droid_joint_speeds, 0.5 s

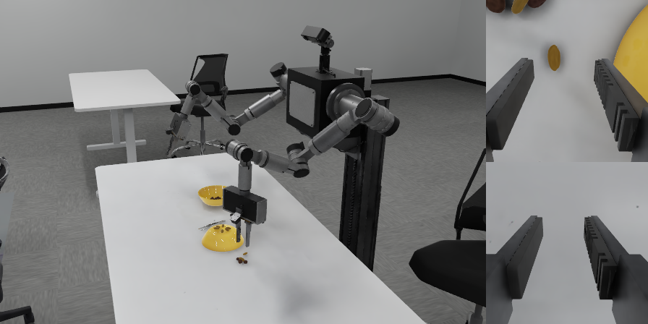R joints 145 -76 -89 -82 12 113 -3, 547 -388 153, 42 0 -91, -1 -100 0, 24. L joints -123 -125 78 -90 39 114 -16, 444 305 52, 3 0 -100, 45 -89 1, 35. Camera 940 1680 869, -32 -88 -34, -94 34 0

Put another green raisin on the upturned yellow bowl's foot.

[0.00, 0.00, 0.00, 0.00, 0.00, 0.00, 0.00, 0.73, 0.00, -0.01, -0.03, 0.00, 0.02, 0.00, 0.01, 0.63]
